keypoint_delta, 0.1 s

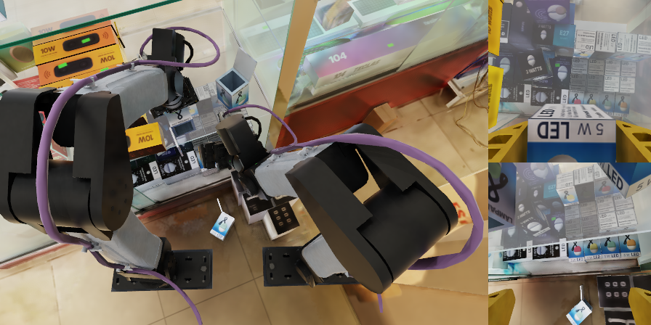R -40 632 281, -36 74 57, 93 22 31, 87. L -172 588 386, -19 88 43, 90 -2 44, 59. Camera 1116, 1 94 35, 100 -1 0

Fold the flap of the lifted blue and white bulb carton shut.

R500500500496499499505501501 L499504498492500497502497501
